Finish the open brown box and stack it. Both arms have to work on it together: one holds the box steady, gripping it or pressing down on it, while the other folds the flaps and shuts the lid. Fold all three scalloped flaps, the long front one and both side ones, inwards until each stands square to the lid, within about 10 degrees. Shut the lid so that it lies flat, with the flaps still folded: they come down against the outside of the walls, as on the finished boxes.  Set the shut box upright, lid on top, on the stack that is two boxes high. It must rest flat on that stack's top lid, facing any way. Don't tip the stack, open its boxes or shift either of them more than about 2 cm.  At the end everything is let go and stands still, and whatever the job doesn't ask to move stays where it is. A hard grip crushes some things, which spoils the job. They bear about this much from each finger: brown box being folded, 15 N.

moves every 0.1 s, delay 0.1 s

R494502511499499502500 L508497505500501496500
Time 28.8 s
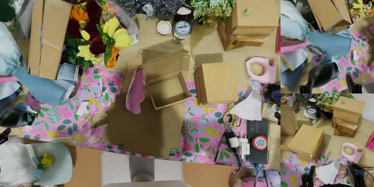C576 R609679282468557576592498539070e600674166 L391684271529561574594498465071e407664151

R488504521498497504500 L516494511500502492500
R476507536497495506500 L529491521500504488500
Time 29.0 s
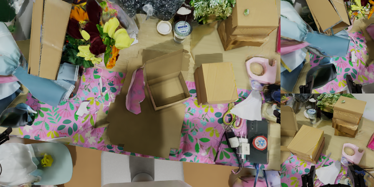C576 R607680286466557574591501541070e604674169 L394683273533559574593493464071e405665153

R469510547496494508500e534496540 L539490527500505485500
R463510547496494507500e531496542 L547490531500506485500
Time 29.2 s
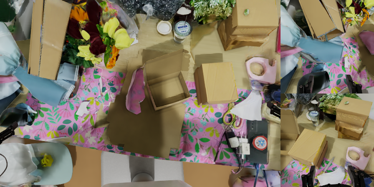C576 R602682296460557572590508544070e610674176 L402681278542555572590482462071e401667157

R464513541496495505500 L551491532500506485500e476508527
R463510533499496503460 L553493530499507488460e476503527
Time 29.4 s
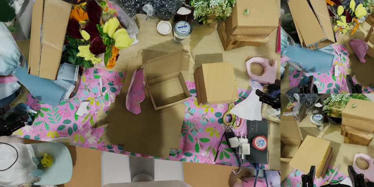C576 R595685305456557569588513546070e615674184 L413678285551549571586471458071e397669162

R464509527500498501460 L551499527498507492460
R465507521500499500460 L549502526499507495460
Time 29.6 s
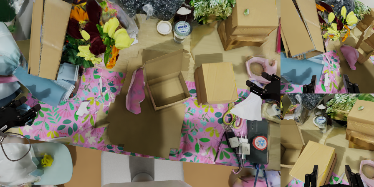C576 R589688311455557569588514546039e616675190 L423678290556548567583465456039e392670168

R465505518500499500462e506500520 L546505525499506496460
R467504515501498500474e507497517 L543507523499506496472e474484527
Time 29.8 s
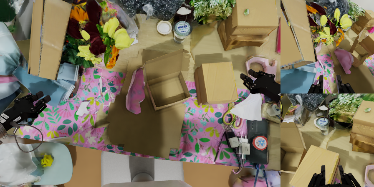C576 R582689315455557569588514546010e617676194 L432679295560546565580462453011e388670175

R470506511500498499491 L542507521499506497490e472475527
R471506509 L539514517497505499500
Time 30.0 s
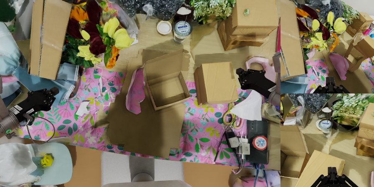C576 R577691318455558568588513546000e618676197 L441680300564545563577460450000e383667181

R470504508 L539512516498504498500
R470505506e503499513 L540512514498503499500
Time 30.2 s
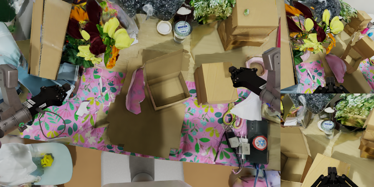C576 R571692320455558568588513546000e618677200 L449682303566544561575458449000e379663187

R469505504e503498512 L541513511497503500500
R470508500 L544513505498503501500
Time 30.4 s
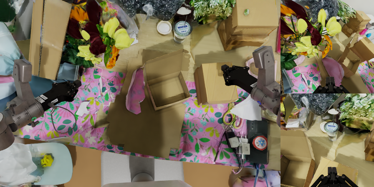C576 R566694321455558568588513546000e619678203 L457684306567544559574456449000e375656195

R468507498 L544514502498503502500
R467507495 L542516498497503504500e502381579
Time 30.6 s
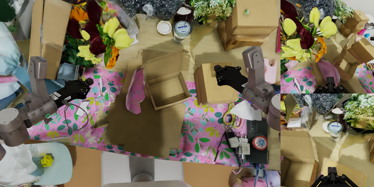C576 R560695321456558568588513546000e618679205 L464688306567547558574457449000e373650202

R466507493499499502500e498503507 L547510502499502504500e512376591
R466508490498499502500e499502506 L550513502499501507500e520368604
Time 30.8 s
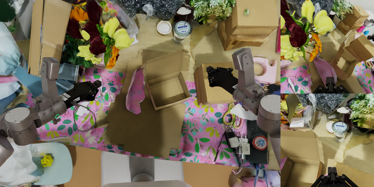C576 R553697320455558568588515546000e617681206 L470689307568547557573456448000e373650208

R468510488499498501500 L556517501499501509500e530366615
R467510486499498503500 L562520499499502512500e539367625
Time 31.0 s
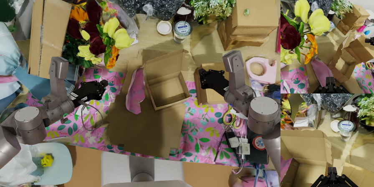C576 R547699318454558567587515547000e616682207 L476690307567547557574456450000e373651215

R468511486498499503500 L566524498499503514500e538392624
R472513486497500503500e495506500 L568531496499504517500e538442617
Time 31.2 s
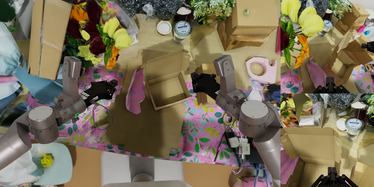C576 R541702316453558566587517546000e614684207 L486691307567548556574456450000e375650226

R476514485498500503500e499501497 L551533494499506516500e534446593
R487510490 L525529496500505515500e526454561
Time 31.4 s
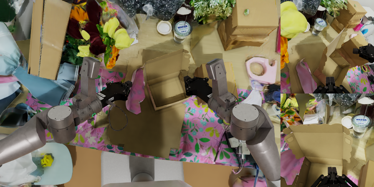C576 R536705314452558566587520546000e613685207 L498695305567552553574458448000e380644240

R495504494 L504517500501502511500e514471528
L498504502501500504500
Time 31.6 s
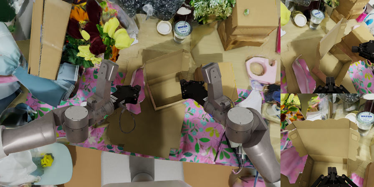C576 R535706312452558565586520546000e613685206 L499699305563557553577466446000e384638247

hold
hold
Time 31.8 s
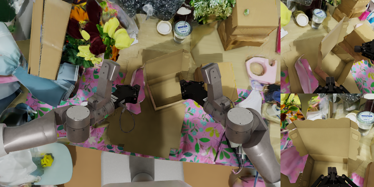C576 R535706312451558565586520546000e613685206 L498699305563557553577466446000e384637248

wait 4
Le497514495
Le496528490
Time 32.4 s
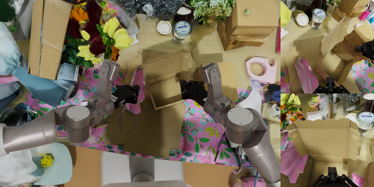C576 R535706312451558565586520546000e613685206 L499699305563557553577467445000e384640247

Le496535487
Le497537486
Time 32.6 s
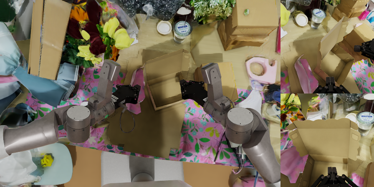C576 R535706312451558565586520546000e613685206 L499699305563557552576466445000e383645246

L497502501e499539484
L495503501e501541482
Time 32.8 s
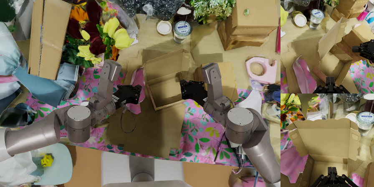C576 R535706312451558565586520546000e613685206 L500698305564557552576465445000e383651244

L494503502e503544480
L494502502e506546479
